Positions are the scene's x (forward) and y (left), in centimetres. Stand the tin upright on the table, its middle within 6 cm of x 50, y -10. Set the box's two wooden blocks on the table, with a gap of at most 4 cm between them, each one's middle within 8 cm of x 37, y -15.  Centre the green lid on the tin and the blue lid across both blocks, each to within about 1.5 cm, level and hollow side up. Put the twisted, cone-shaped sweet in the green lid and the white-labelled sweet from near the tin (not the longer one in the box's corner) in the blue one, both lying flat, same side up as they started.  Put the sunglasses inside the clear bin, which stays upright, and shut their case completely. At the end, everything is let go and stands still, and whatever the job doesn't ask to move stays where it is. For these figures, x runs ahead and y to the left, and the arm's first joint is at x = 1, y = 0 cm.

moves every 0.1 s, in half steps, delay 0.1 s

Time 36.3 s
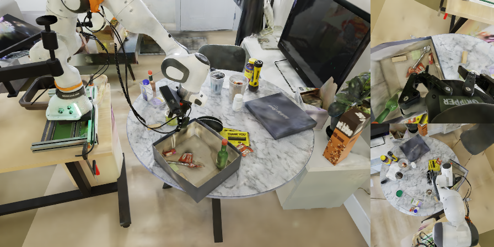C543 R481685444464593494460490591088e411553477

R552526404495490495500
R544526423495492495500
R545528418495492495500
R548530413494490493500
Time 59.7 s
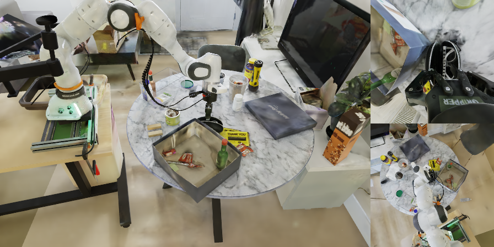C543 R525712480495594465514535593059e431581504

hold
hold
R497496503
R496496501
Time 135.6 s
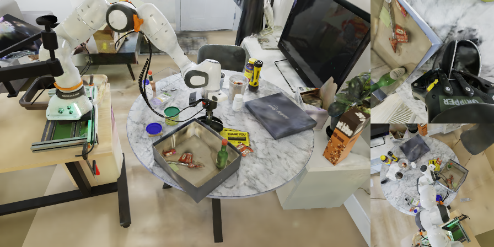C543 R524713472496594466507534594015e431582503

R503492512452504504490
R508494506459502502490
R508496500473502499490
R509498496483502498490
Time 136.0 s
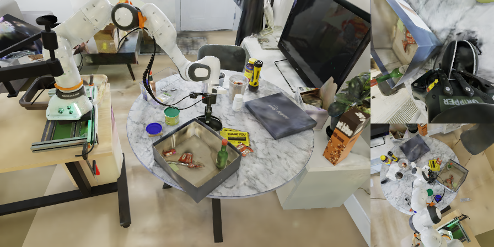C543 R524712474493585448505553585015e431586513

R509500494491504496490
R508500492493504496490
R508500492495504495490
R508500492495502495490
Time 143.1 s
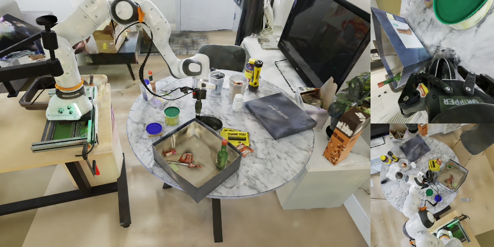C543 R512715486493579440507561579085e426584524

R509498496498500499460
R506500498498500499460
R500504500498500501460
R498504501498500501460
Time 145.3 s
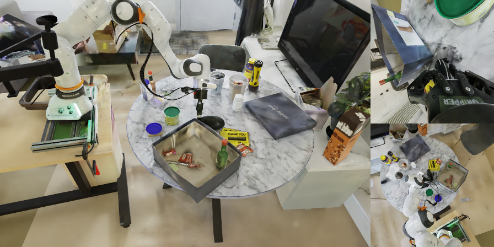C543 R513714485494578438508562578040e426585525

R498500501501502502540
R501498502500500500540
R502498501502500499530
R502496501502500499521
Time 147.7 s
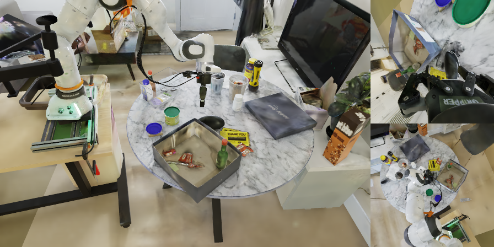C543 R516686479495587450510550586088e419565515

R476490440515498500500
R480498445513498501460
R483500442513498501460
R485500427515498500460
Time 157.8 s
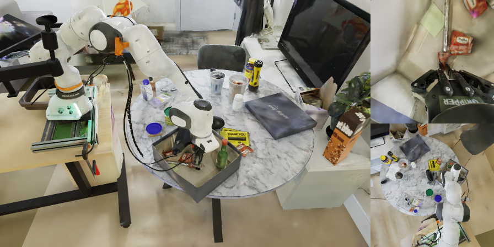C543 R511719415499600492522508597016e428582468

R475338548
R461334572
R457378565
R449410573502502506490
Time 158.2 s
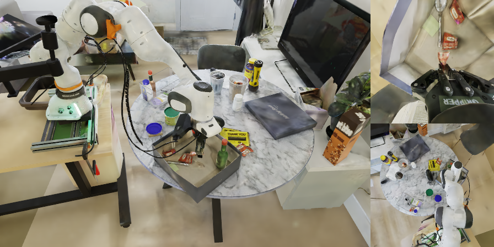C543 R512698421501600493522507597016e423570472

R444436572500502506490
R441446577500502506490
R453456560
R456458563
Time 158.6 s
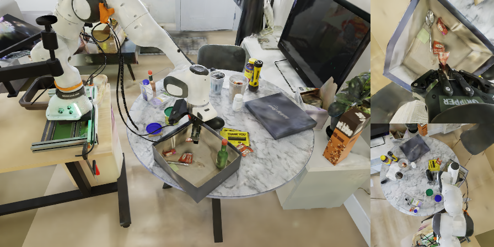C543 R506692432499600494521506597016e418560477

R457462567
R456466576
R462470561
R461470564
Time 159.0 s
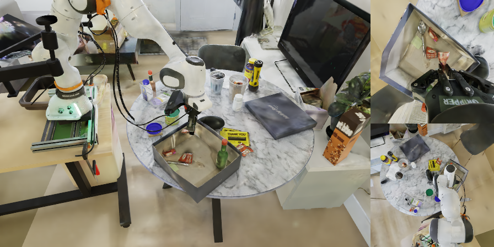C543 R502689443498600494521506598016e414554482

R459472566
R457472573
R464474559
R463474563
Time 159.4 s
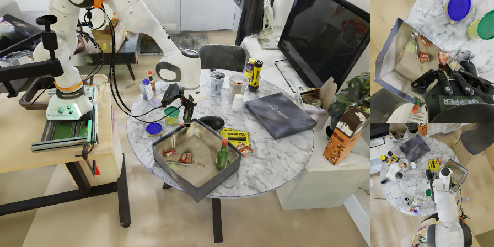C543 R498688455498600494521507598016e410550486

R461474566
R459474575
R466476559
R467476562
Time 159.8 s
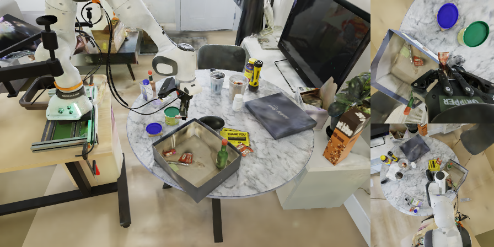C543 R493687466498600493521507598016e406547490

R465478565
R463478574
R470480559
R469486564
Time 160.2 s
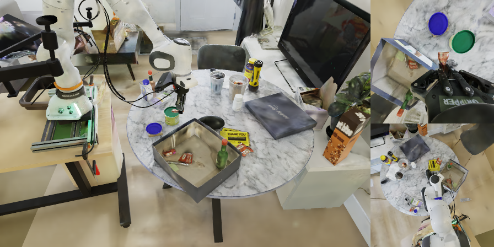C543 R489687477498600493521507598016e403544493

R468492568
R466498577
R472496561
R475514554
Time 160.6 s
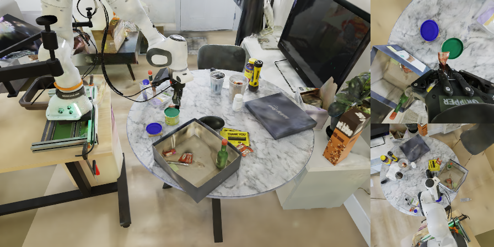C543 R484688488498600493521507598016e401543496

R479530545
R480542542
R488540532
R497544519
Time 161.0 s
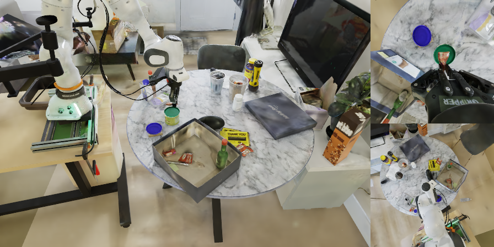C543 R480693495498600494521507598016e402544498

R503542505
R508540498
R509534496
R511524495
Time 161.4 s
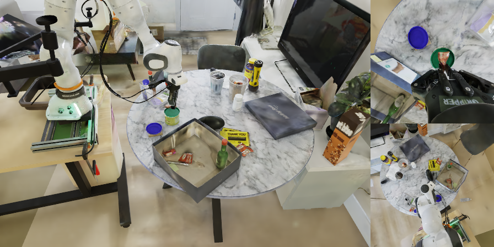C543 R479700497498600493521507598016e405546500

R514518496
R515516496
R518516497
R518512497
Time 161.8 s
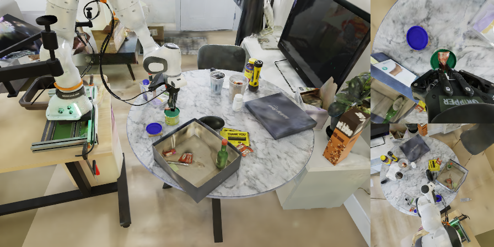C543 R478702497498600493520507598016e407548500

R518514497
R519516495
R519512495
R519508495
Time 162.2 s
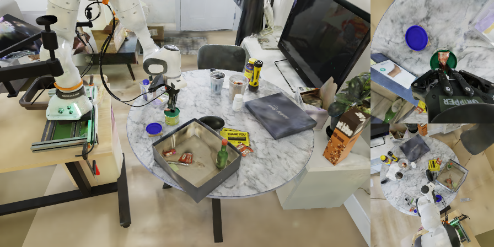C543 R478704497498600493520507598016e408549500

R520504497
R520500497
R517500495
R511500495
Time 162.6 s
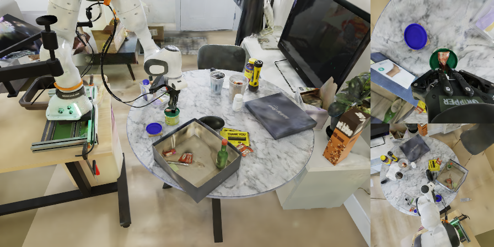C543 R480705497499600493521507597016e409550501

R503500495
R497500497
R495500497
R495498497
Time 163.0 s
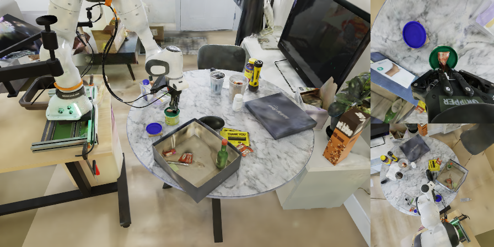C543 R481705496499600493523507597016e410550501

R498498499
hold
hold
hold
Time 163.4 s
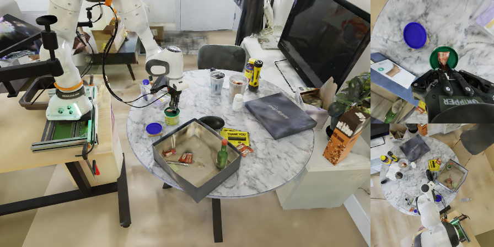C543 R481705496498600493523507597016e410550501

R498498501500498500514
R498498501500498500512
R498498501500498500512
hold
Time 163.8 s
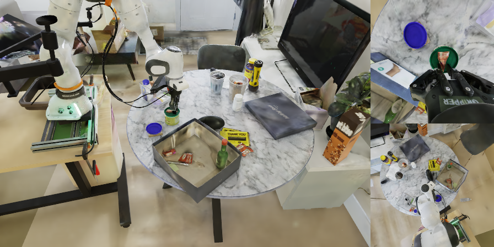C543 R481705496498600493522507597029e410550501

hold
hold
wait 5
R498470501
R498444501
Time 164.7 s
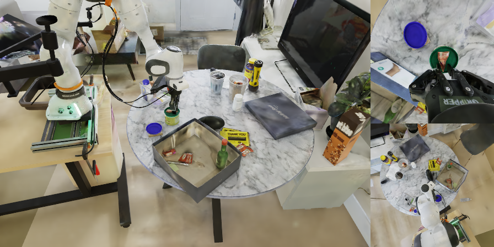C543 R481705496498600493522507597028e409549500

R502430475
R505428449502502499500
R506434426
R504450410502504499532
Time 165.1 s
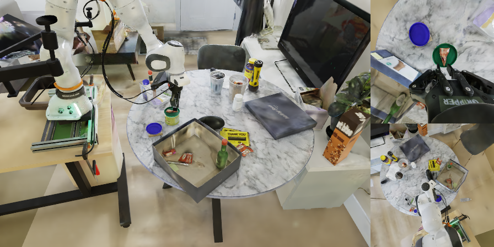C543 R483695491498600493523507597028e405546498

R505462406504504499532
R506470405504502499529
R507478430502502499520
R511478431502502499510
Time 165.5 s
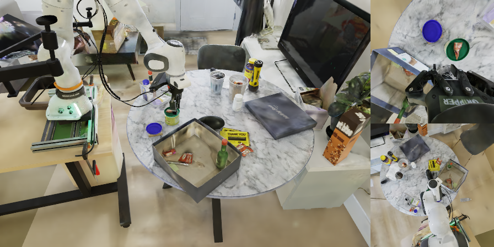C543 R483690477498600494524506597059e402543493

R517476430
R520474418
R517478431
R518478427
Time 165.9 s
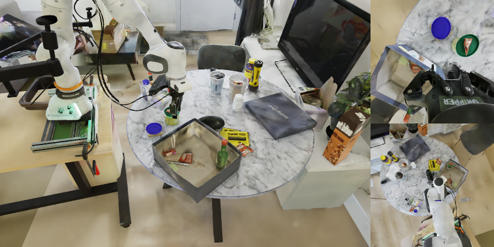C543 R485687466498600495525505597060e401543490

R520478425502502499500
R521474414
R519480429
R519482423502502499500
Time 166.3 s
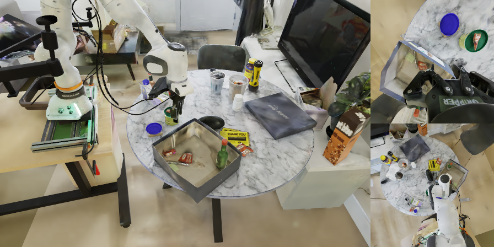C543 R486683455499600496526504597060e401543487

R521484420
R524484411
R522490424502502499500
R524514424
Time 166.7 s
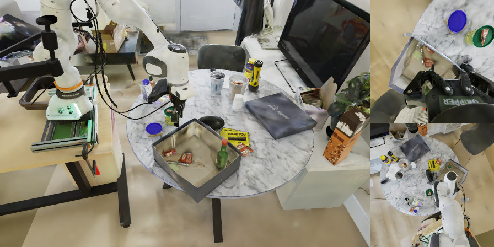C543 R488679445499600497526503596060e401543484

R525538421502504499500
R526556417
R524582432
R523600453500504500500
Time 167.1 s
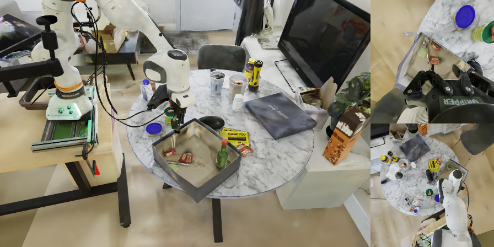C543 R488682435499600499528502596060e405547480

R524612471
R527594483
R526596487501502496500
R526592487
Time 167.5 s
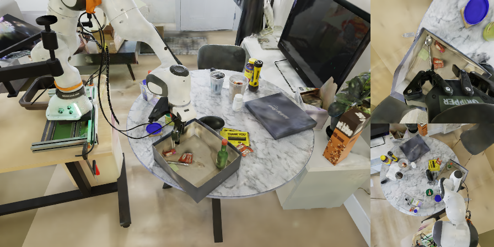C543 R489695433497600499529502596060e412553477

R523590486
R521584484
R521566486
R522558488
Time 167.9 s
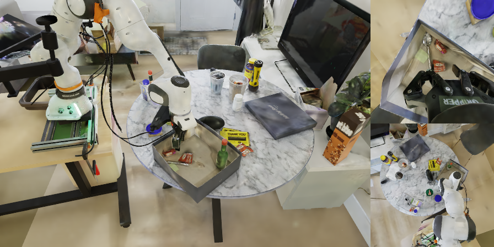C543 R489705432497600500529501596060e417559475

R522550488500502494500
R520546491500502494500
R518544489500502494500
R518540489
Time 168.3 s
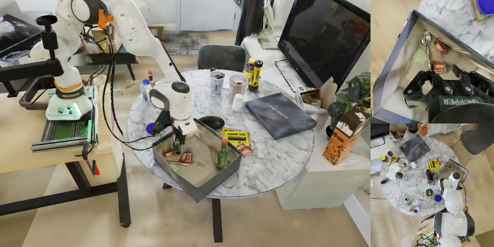C543 R489710432497600500529501596060e419562474

R518540489
R518538491
R516538492
R516534492
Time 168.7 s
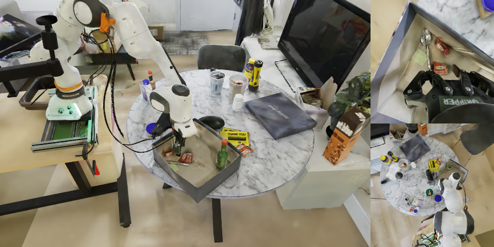C543 R489713432497600500529501596060e421564474

R516528492
R516522492
R516518492
R514518492
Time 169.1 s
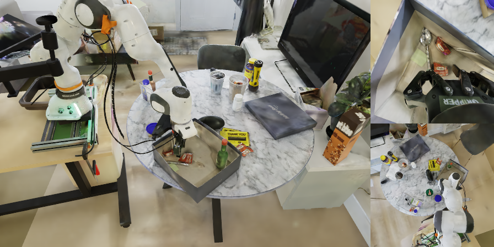C543 R490714432498600500529501596060e421566473

R511516493
R507514494
R505508497
hold
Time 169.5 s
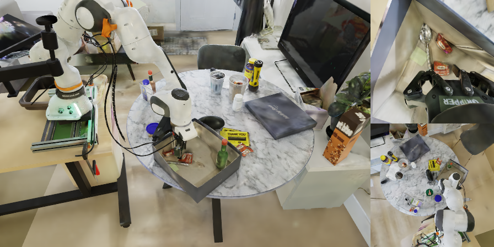C543 R491717431500600500530500595060e422567471

hold
R501496502
R499496502
R496496501
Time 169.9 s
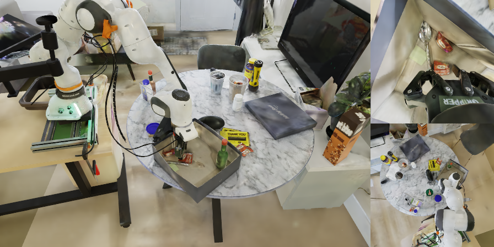C543 R492717431500600500530500595060e422568471

R496496501
R496496501
R496496501
R496496501
R496496501
R498506501501494502500
R501514498501486502500
R501514498501486502500
R503520497501490502500
R503526497
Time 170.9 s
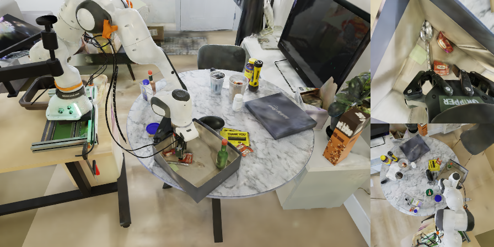C543 R492717431500600500525500597060e423568471

R505530495
R505528495
R506528492
R508528492
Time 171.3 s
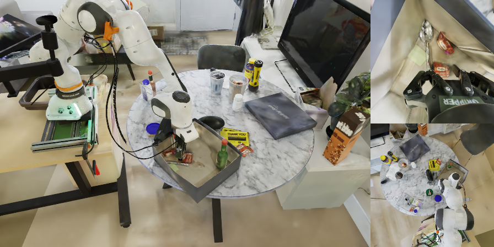C543 R491720432499600501524500597060e423570471

R508524492
R510520491
R508516492
R509512494
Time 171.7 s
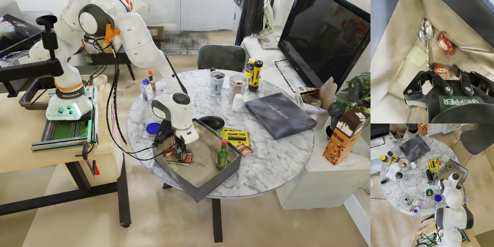C543 R491721431499600501524500597060e424571470

R509512494
R509512494
R506510492
R504508493
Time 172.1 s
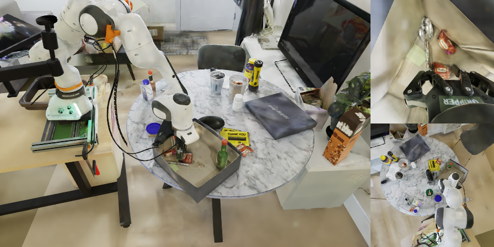C543 R492722431499600501524500597060e424572470

R503504497
R502502499
hold
hold
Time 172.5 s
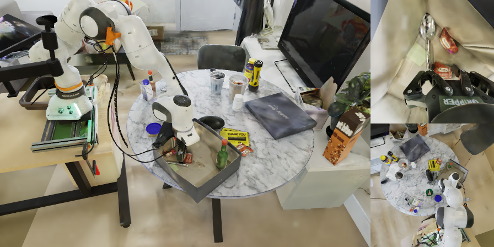C543 R492723430500600500524500597060e425573469

hold
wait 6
R498498501500502500460
R498498501500502500460
R498498501500502500460
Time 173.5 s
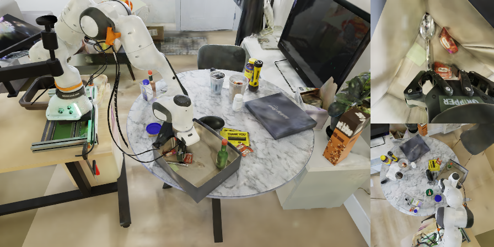C543 R493723430500600500524500597047e425573469

R497498503500502500460
R497500503500502500460
R497500503500502500460
R497500503500502500460
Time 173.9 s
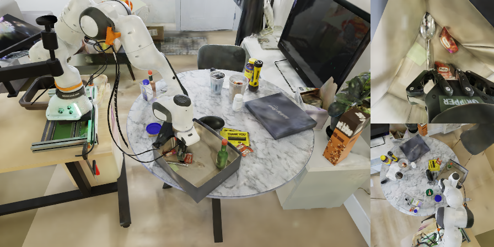C543 R493723430500600500524500597044e424573469

R497500503
R497500503
R497500503
R497500503
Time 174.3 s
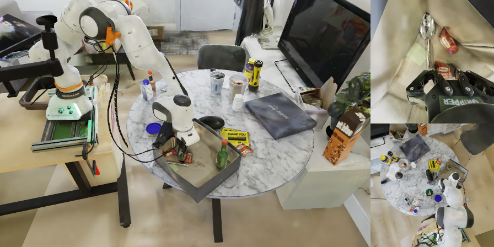C543 R493723430500600500524500597044e424573469

R497500503
R497500503
R497500503
R497500503
R497500503
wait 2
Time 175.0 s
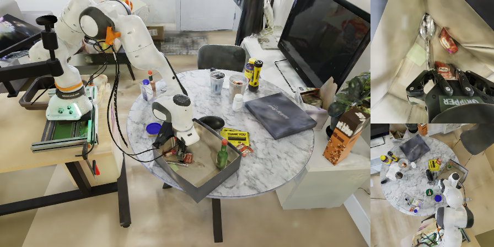C543 R492723430500600500524500597044e424572469

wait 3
R500472500
R500446500
R502402499500496500490
R499364498
R494340502501492502490
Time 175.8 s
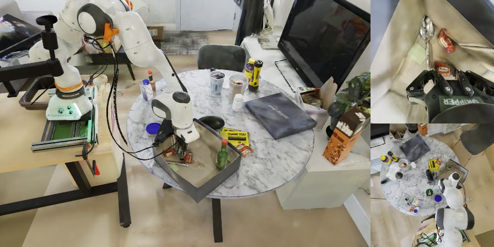C543 R493715431501600500524499597044e421567471

R485328504499492504490
R466334521499490504490
R451344535499488504490
R435384552499490504490
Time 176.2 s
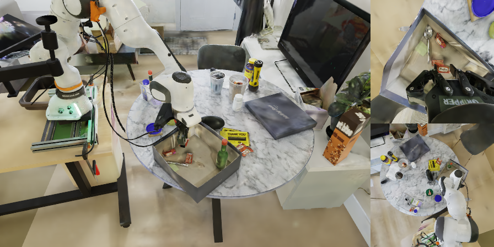C543 R493693433501600501521499598044e411554475

R425420563497490503490
R420448566497492503490
R420474566497492503490
R427490560496492501490
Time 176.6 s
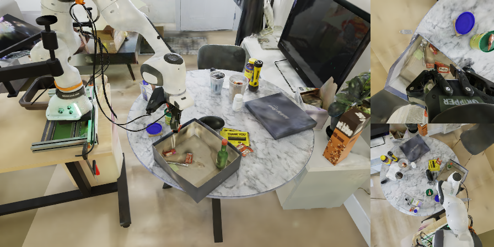C543 R482684445499600502517498599044e401544480

R433500559496494499490
R436508558495494497490
R441512559495494497490
R443514560495494497490
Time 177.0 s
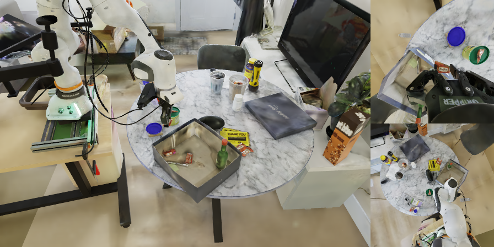C543 R471687455498600502515498599044e396540484

R465504540495494497490
R467508540497494495490
R467512542497494495490
R461520549497494495490
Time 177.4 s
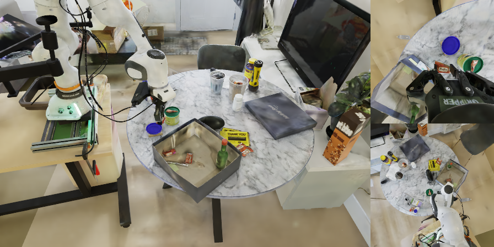C543 R464691463498600501512499599044e394539486

R458532554497494497490
R461540556497494497490
R464546553499494496490
R476560541499494496490
